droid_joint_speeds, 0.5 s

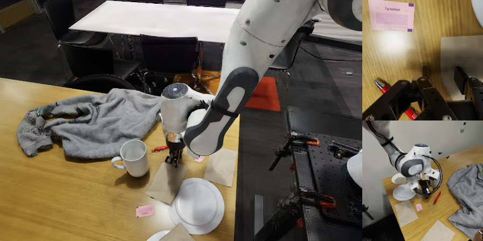R joints -4 52 2 -109 -7 161 13, 595 -3 18, 0 0 -100, 17 98 0, 40. Camera 477 406 696, 16 -67 -73, -97 -23 -1

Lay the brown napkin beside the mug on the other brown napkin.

[-0.02, 0.02, 0.01, 0.01, 0.01, 0.01, 0.00, 0.55]
